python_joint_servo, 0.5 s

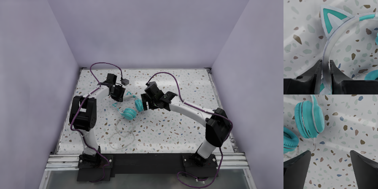R joints 46 97 77 -35 15 27, 307 -25 145, 55 21 -81, 27 -96 -7, 78. L joints -11 110 75 -29 18 20, 403 180 60, 34 -39 -86, -60 -79 13, 13. Camera -152 42 965, 55 -1 -83, -1 -100 0
right.servo_j([0.805, 1.696, 1.337, -0.616, 0.259, 0.466])
right.gripper.move(0.078)
left.servo_j([-0.201, 1.913, 1.307, -0.514, 0.316, 0.345])
left.gripper.move(0.013)

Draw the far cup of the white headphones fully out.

right.servo_j([0.842, 1.789, 1.497, -0.729, 0.305, 0.445])
right.gripper.move(0.077)
left.servo_j([-0.235, 1.991, 1.461, -0.585, 0.374, 0.384])
left.gripper.move(0.000)
